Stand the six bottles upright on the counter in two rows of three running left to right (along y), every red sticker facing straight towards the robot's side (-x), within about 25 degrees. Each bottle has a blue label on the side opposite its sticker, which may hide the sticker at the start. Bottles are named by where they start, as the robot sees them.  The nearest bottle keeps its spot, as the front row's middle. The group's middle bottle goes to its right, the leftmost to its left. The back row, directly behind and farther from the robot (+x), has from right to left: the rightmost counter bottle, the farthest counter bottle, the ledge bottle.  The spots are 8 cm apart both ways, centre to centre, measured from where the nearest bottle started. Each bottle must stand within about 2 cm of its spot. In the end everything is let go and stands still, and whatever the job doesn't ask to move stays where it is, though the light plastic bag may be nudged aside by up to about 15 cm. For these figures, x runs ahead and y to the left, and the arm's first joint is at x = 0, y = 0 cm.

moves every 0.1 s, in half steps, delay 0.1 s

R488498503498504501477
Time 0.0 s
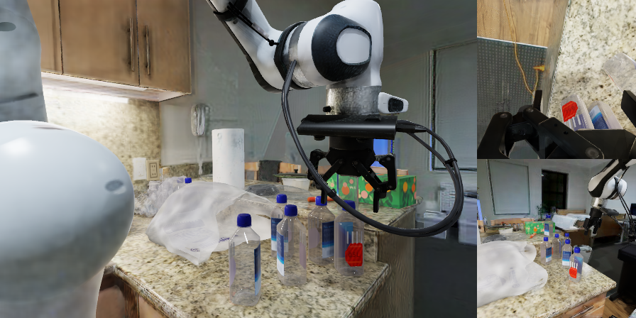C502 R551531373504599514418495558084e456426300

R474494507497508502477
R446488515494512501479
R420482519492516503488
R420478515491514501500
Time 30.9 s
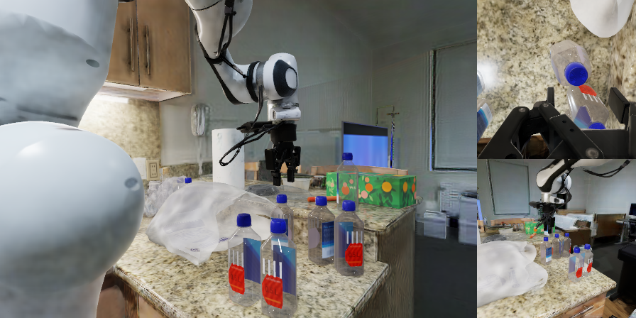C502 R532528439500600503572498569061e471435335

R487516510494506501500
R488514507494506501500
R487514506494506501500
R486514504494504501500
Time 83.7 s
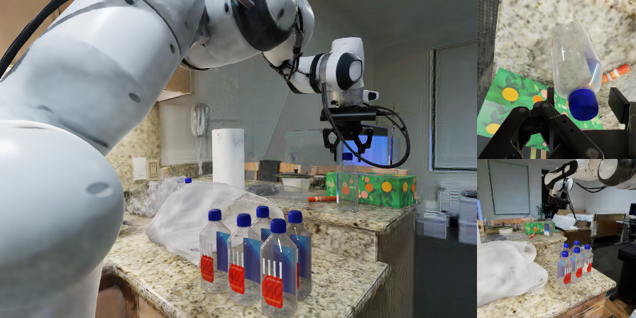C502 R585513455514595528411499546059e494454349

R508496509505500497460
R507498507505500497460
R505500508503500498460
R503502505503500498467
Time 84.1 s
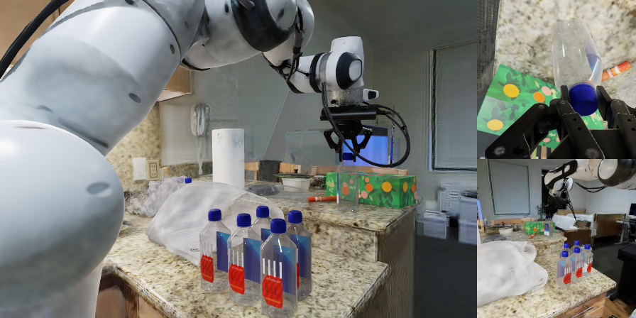C502 R586512456515594529411500546031e494454349

R501502502502500499468
R498502501502500499468
R497502499500500500468
R496502498
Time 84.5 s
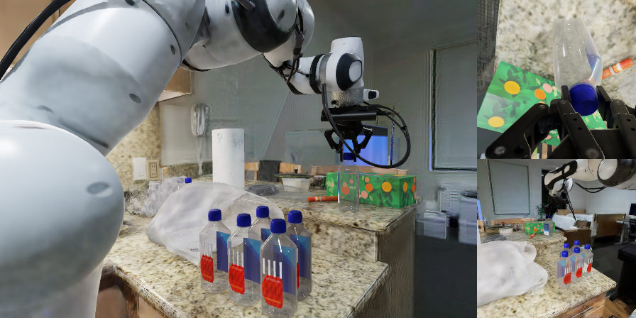C502 R587512457516594530411500546031e494454349

R496502498
R496502498
R496502498
R496480498
R495458496
R495440496
R495426496
R494438494
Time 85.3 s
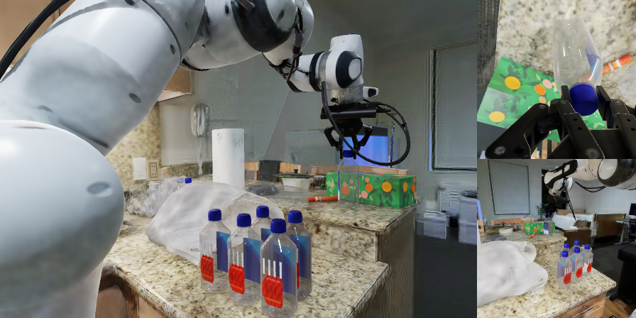C502 R587508458517593531411501546031e494454349

R496458493
R496476493
R497486492
R497490492
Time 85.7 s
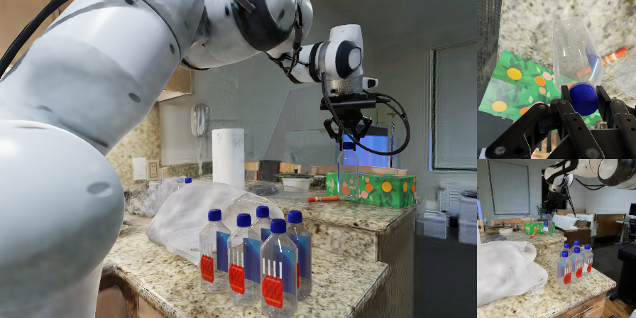C502 R586504457516594531411500546031e494454349

R499490494
R502494496
R504498500
R506502501
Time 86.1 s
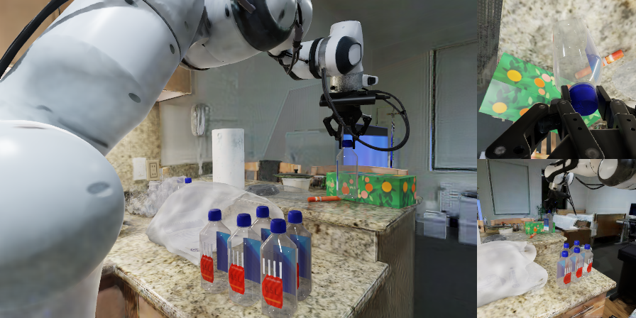C502 R586502456515594530411500546031e494454349

R504504502
R502504503
hold
hold
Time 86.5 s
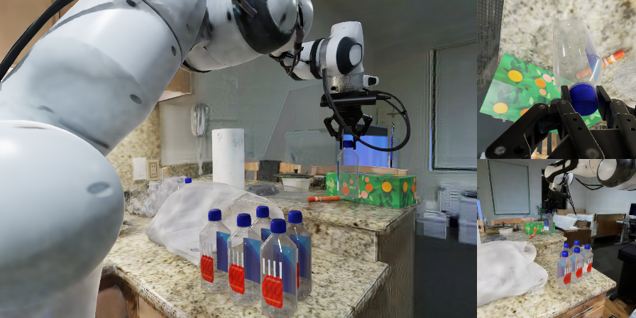C502 R586503457516594530411500546031e494455350

hold
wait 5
R489496490500510500490
R478494483500518500490
R450488470500530500490
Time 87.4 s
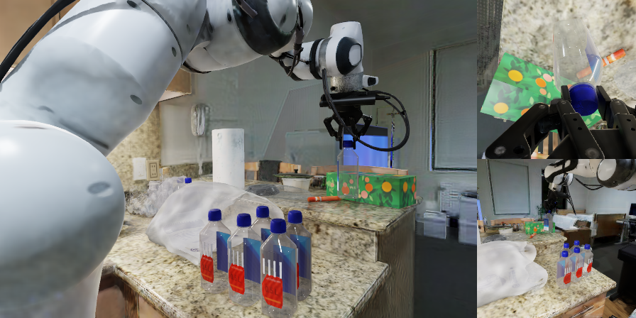C502 R586502457516594529413500549031e493454349

R428484456500538500490
R427484454502534499490
R412488446502534499490
R406494440502534499490
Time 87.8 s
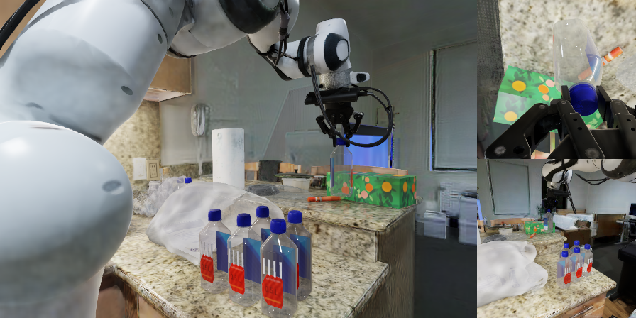C502 R578500454521594525423500564031e486447346

R407500442502534499490
R400506445503534501490
R396510447504536500490
R404512451504534500490
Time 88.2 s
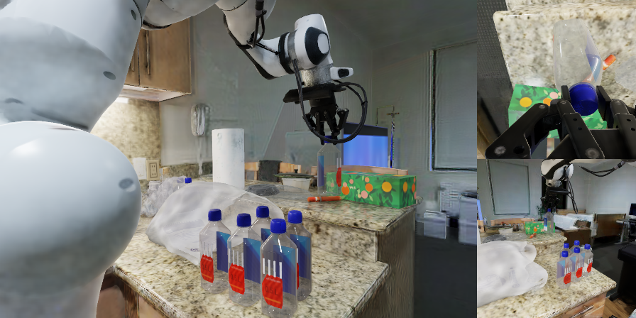C502 R566499449525595520436501577031e477439340

R400516454503536498490
R398518457503536498490
R409518463503532498490
R408520465504534500490
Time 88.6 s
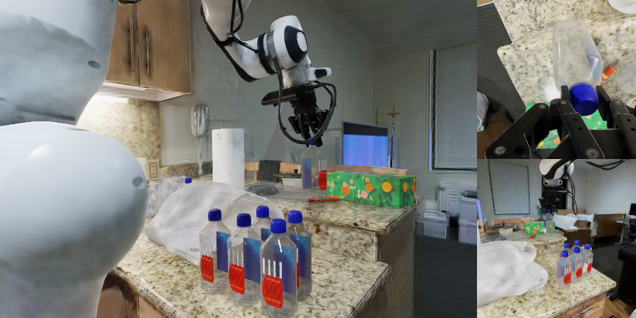C502 R553501445529595514452502588031e470434334

R406524466506538499490
R423520470504532500490
R417524472503534498490
R410526473504536500490
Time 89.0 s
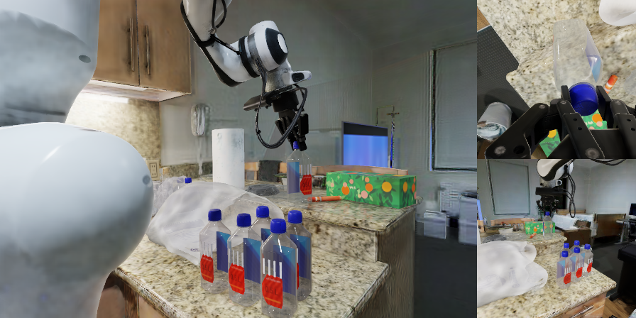C502 R542503442532594510469501595031e465431330

R419524472502530499490
R411528471500530500490
R409532467500532500490
R412532468501532502490
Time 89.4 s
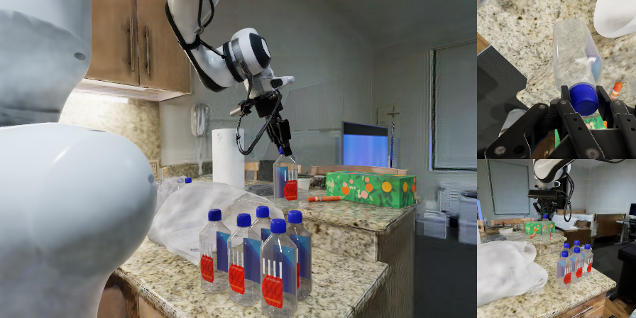C502 R532507441534594505486500599031e462430328

R407538468501534502490
R406540466500536500490
R412538465500534500490
R411542463500534500490
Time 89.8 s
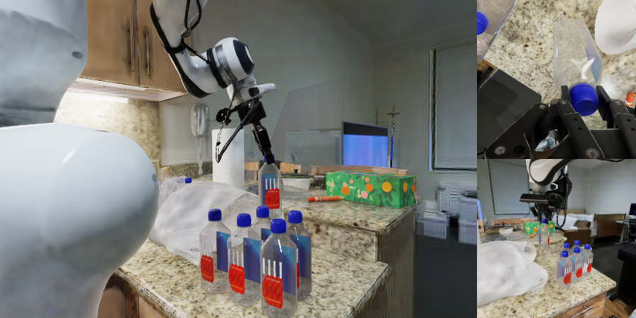C502 R519513439534594499504500600031e460430327

R412546461500534500490
R418544459500532500490
R421550453498534501490
R425554448500536500490
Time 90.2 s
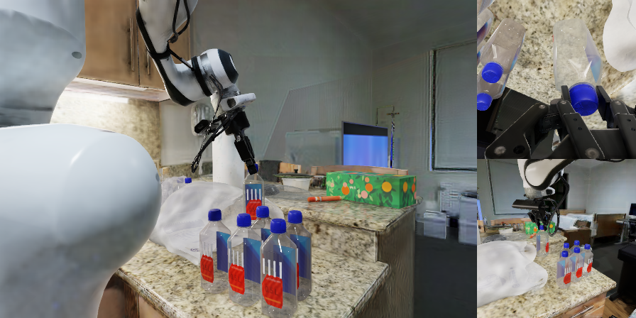C502 R508520436533594493522500598031e458429326

R433552445500534500490
R443554434500536500490
R451554425500538500490
R460544428500532500490
